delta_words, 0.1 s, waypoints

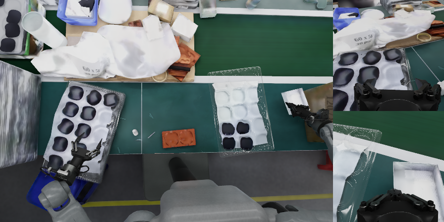R 753 1060 133, -14 83 54, 95 -5 31, 2. L -305 940 -49, 25 61 75, 94 1 -33, 89. Camera 1128, 5 100 8, 100 -5 0

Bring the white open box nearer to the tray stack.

R left 2 up 2 away 2 tipaway 1 close 2 L up 1
